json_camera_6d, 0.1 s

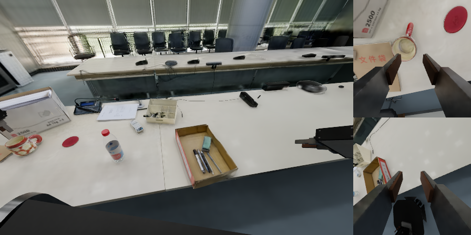R 525 110 501, -23 22 95, 87 47 10, 30. L -883 61 621, 0 77 64, 99 9 -12, 37. Base. Head 7 40. Camera 627, 0 -77 -64
{"right": {"position": [0.525, 0.110, 0.501], "rotation": [0.426, -0.852, 0.304, 0.875, 0.474, 0.102], "gripper": 0.030}, "left": {"position": [-0.883, 0.061, 0.621], "rotation": [0.152, -0.633, 0.759, 0.988, 0.095, -0.119], "gripper": 0.037}, "base": [0.000, 0.000, 0.000], "head": [0.118, 0.700]}

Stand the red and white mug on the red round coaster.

{"right": {"position": [0.525, 0.110, 0.501], "rotation": [0.426, -0.852, 0.304, 0.875, 0.473, 0.102], "gripper": 0.029}, "left": {"position": [-0.883, 0.061, 0.621], "rotation": [0.152, -0.633, 0.759, 0.988, 0.094, -0.120], "gripper": 0.036}, "base": [0.004, -0.002, -0.002], "head": [0.118, 0.699]}
